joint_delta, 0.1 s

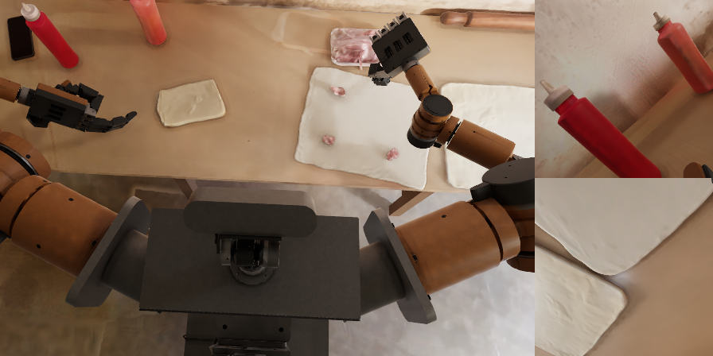R joints 120 -63 44 82 -37 -40 -129, 599 -384 63, 4 -39 -92, -97 21 -13, 12, tips -93 -81 141, -90 -104 138, -54 -103 134, -37 -90 42, -19 -109 35. L joints -69 -53 -155 93 -109 -126 -16, 432 519 115, 93 1 -36, 1 -100 0, 151, tips -94 46 167, -184 208 115, -159 231 111, -37 91 43, -19 109 35. Camera -147 -21 1189, 30 1 -95, 5 -100 1

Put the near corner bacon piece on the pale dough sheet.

R390566539594448568530499t501500500i500500500m500499500r500500500l500500500 Lt500500500m500500500l500500500
